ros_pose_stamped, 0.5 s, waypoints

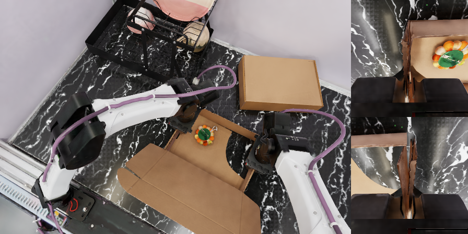R 349 -184 22, 15 -2 -99, -4 -100 1, 7. L 358 73 20, 14 0 -99, -4 -100 -1, 7. Camera 146 -20 750, 31 17 -94, 45 -89 -1
right_pose: {position: {x: 0.3491, y: -0.1835, z: 0.0216}, orientation: {x: 0.997, y: -0.018, z: 0.073, w: 0.008}}
right_gripper: {position: 0.0075}
left_pose: {position: {x: 0.3578, y: 0.0729, z: 0.0203}, orientation: {x: -0.997, y: 0.022, z: -0.071, w: 0.002}}
left_gripper: {position: 0.0073}

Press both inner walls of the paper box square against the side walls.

right_pose: {position: {x: 0.3485, y: -0.1839, z: 0.0200}, orientation: {x: 0.997, y: -0.018, z: 0.073, w: 0.004}}
right_gripper: {position: 0.0468}
left_pose: {position: {x: 0.3604, y: 0.0704, z: 0.0225}, orientation: {x: -0.997, y: 0.018, z: -0.078, w: 0.000}}
left_gripper: {position: 0.0461}
